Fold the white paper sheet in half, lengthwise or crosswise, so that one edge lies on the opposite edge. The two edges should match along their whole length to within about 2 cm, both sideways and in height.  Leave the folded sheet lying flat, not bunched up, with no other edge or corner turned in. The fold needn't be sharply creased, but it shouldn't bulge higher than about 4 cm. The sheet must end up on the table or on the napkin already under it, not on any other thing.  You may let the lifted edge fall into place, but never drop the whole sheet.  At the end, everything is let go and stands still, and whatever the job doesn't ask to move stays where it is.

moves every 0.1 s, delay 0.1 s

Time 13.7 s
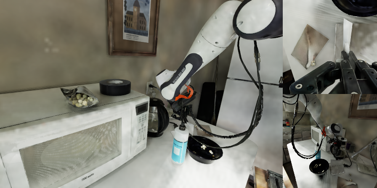C517 R572596433553585500419550470008e579469345

R500501498
hold
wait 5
R494500498499500504492
R489500496497500508492
R485499495496500511492
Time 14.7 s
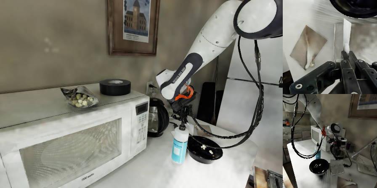C517 R571596432550586498417548470008e580468345

R483499495496500512492
R488499498498499509492
R493501500499499505492
R496503501501499503492
R498504502
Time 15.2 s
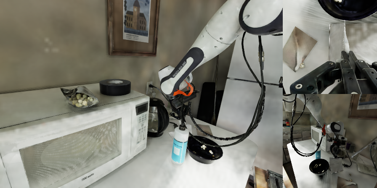C517 R568595430542590494413539469008e582466345

R498504502
R499503503
R499502502
R500501502
R500501501
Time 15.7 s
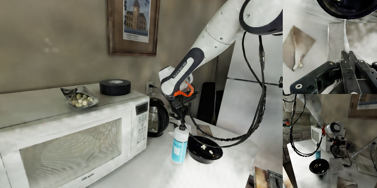C517 R567596430541591495413538468008e583466345

hold
hold
hold
hold
R500500500500500500529
R500500500500500500529
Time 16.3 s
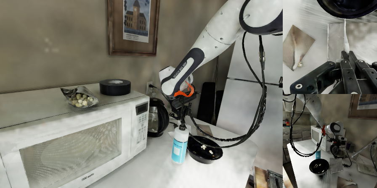C517 R567596430541591496413538468009e583466345

R500500500500500500527
R500500500500500500517
R500500500500500500507
hold
hold
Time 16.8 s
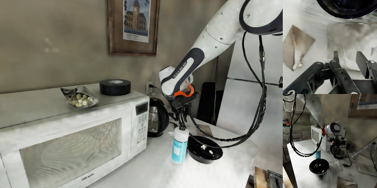C517 R567596430541591496413537468037e583466345

hold
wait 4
R499490500
R498480499
R500461500501501511500
R504444501502502520500
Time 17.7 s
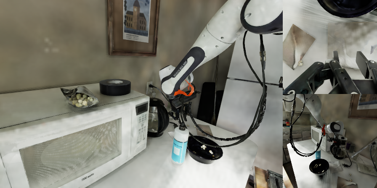C517 R566594431539592496412536469037e585464343

R513434502502502528500
R523431504503502531500
R525444501503501527500
R521458498503501521500
R510478495502500512500
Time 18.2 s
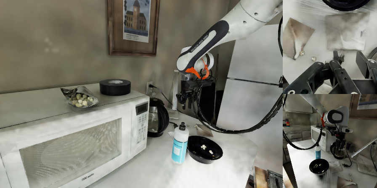C517 R572572435508600499404507473037e600453335

R501493494501499506500
R496501496
R495504499
R495504500
R495502501
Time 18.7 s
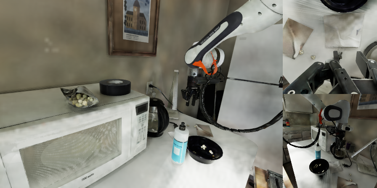C517 R574568433500600500404500473037e606450330

R496502502
R498502502
R500502502
R501502502
R501502502
R501502502
R501501502
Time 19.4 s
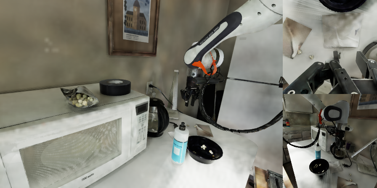C517 R573568433500600500404500472037e606450330

R500500502
R500499502
R500499502
R500499502
R500499502
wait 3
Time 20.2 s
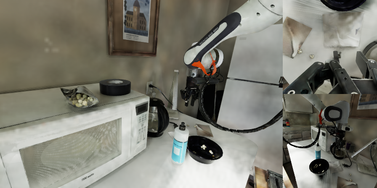C517 R573568434500600500404500472037e606450331

hold
hold
hold
hold
hold
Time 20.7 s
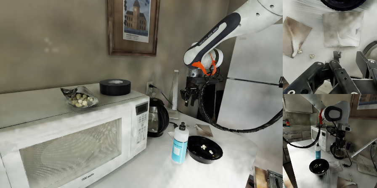C517 R573568434500600500404500472037e606450331

hold
hold
hold
hold
hold
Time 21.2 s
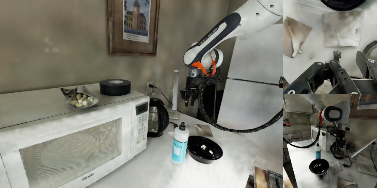C517 R573568434500600500404500472037e606450331

hold
hold
hold
hold
hold
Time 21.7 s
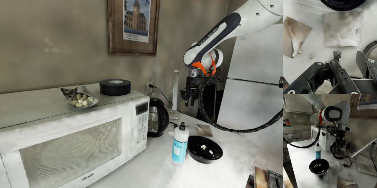C517 R573568434500600500404500472037e606450331

done
